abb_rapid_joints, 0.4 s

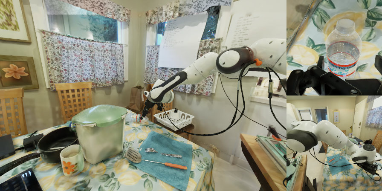R joints -30 70 15 -66 2 159 -44, 795 -262 58, 44 5 -90, -27 96 -8, 84. Camera 454 524 481, 38 -88 -27, -92 -40 4
MoveAbsJ [-30.0,70.0,14.8,-66.4,1.6,158.8,-44.5], vmax, fine, tool0;
g_MoveTo 83.8;

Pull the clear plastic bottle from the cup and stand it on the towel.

MoveAbsJ [-27.4,77.2,13.0,-55.8,1.0,156.9,-43.8], vmax, fine, tool0;
g_MoveTo 84.0;
